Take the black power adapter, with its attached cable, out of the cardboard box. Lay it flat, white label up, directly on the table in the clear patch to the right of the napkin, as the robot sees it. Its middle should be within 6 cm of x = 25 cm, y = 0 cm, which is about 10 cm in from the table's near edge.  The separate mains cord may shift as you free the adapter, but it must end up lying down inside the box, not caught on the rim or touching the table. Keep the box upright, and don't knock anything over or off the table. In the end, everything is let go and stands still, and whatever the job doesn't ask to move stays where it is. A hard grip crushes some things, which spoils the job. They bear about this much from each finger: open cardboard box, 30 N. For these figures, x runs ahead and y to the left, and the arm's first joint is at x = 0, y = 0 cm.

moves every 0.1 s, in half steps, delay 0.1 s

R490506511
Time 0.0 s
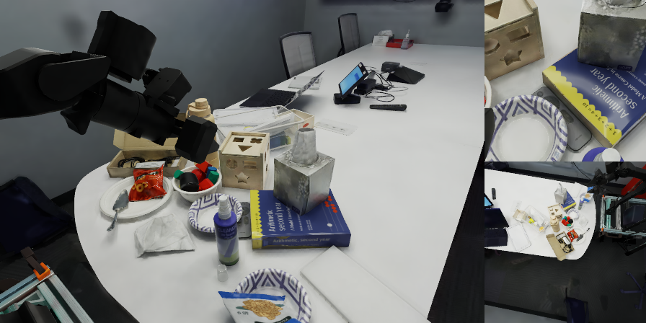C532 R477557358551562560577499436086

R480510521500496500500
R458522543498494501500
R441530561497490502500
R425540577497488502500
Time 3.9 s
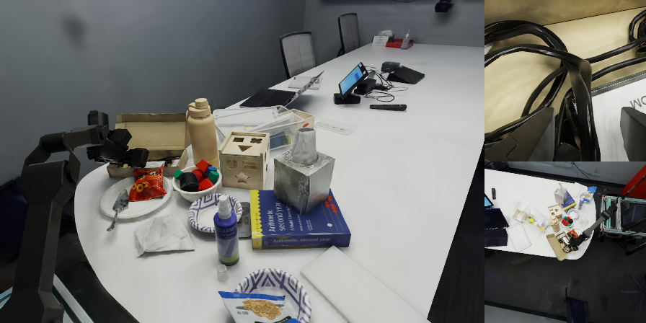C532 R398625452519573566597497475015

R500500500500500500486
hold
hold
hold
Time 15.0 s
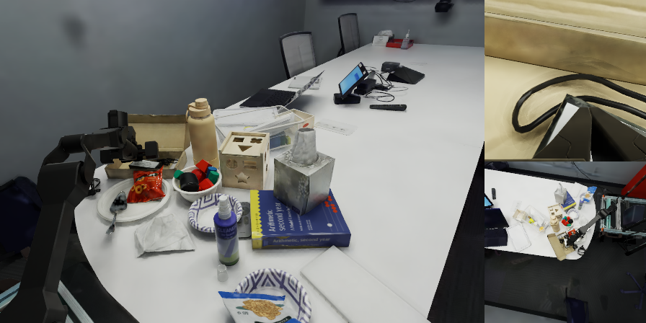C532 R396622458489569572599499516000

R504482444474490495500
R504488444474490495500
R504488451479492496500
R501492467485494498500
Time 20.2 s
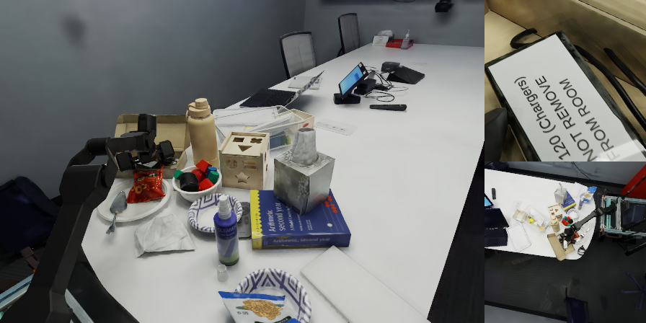C532 R403628459463563568586497550061

R503512498502494499460
R503514498497498499460
R503514498496500500460
R503514498497502499460
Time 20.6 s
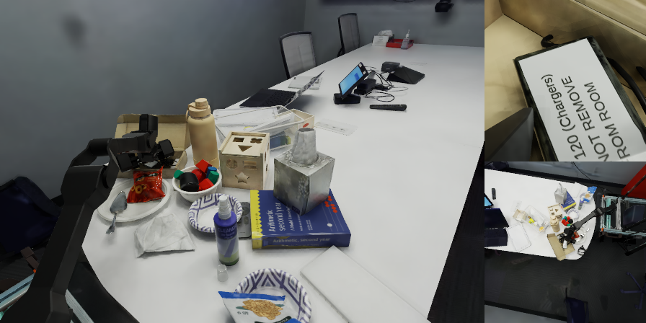C532 R403627459460562568584496554050

R499506498502498499490
R496502500504494500490
R496480500505494501490
R496462498507496500490
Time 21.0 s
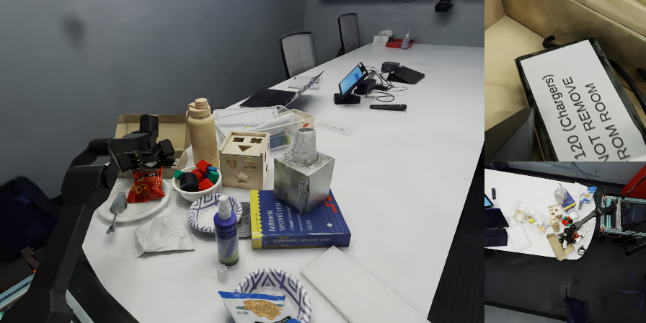C532 R403627459459560568583495555049

R498438497507498500490
R497414499509498499490
R498426501507500500490
R500450500
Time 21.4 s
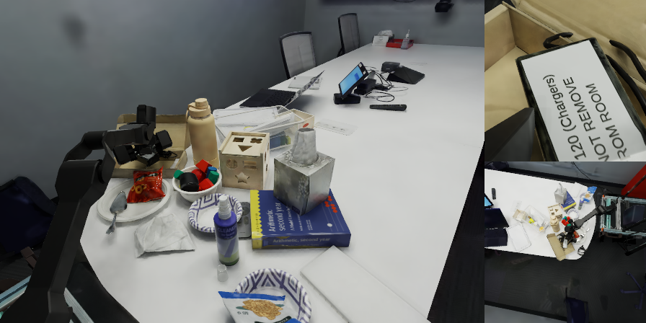C532 R403614459458557570583492556049

R500476500
R500490500
R498496501
R498496501
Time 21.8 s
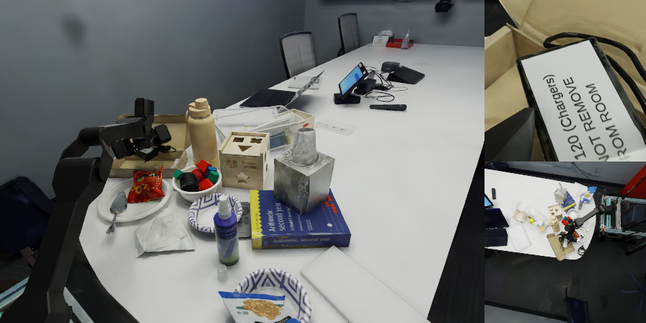C532 R403612459458557570583492556049

R498496501
R498496501
R501496502
R500496500
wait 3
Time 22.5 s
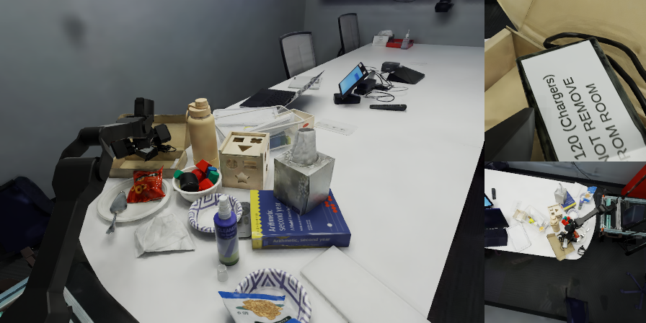C532 R403612459458557571583492556049

R504494486
R507490473
R513480443500504500490
R520472421497508499490
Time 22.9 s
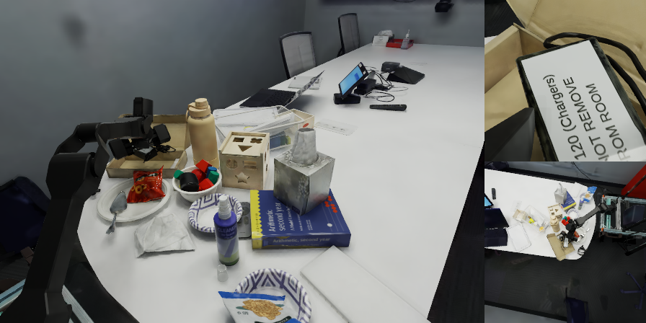C532 R404610453458557571583492555049

R526462394497508499490
R529458380497510499490
R533462376497512499490
R535466375497512499490
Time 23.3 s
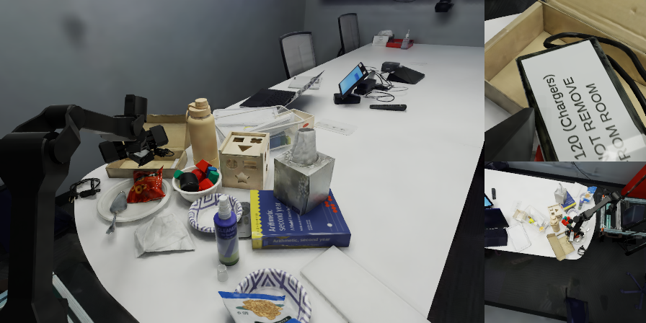C532 R409602434463558572586492550049

R540476376497516499490
R544486378497518499490
R551502382496522500490
R553510385496524500490
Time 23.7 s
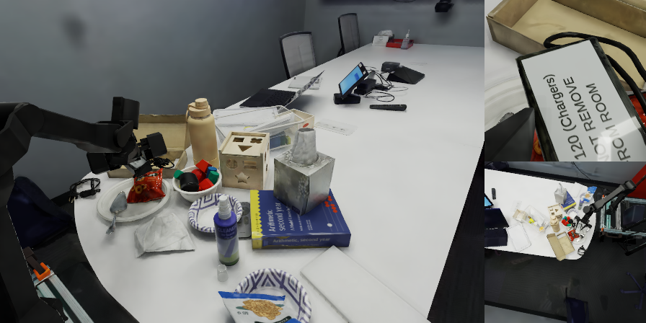C532 R417597409472560575591493540049

R556520390498524501490
R557522392498526501490
R557524392497526499490
R557524392496526500490
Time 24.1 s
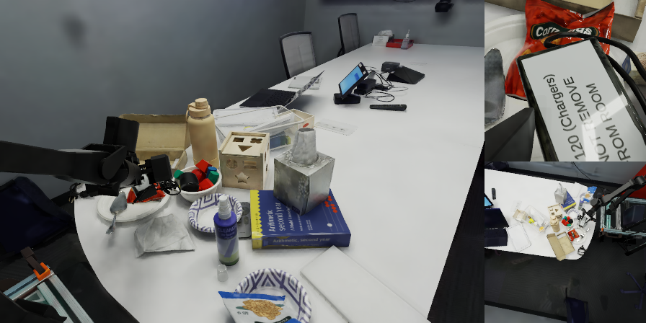C532 R429600384487561578598493521049

R558524394496526500490
R556524395496526500490
R554528403498526501490
R554530410498528501490
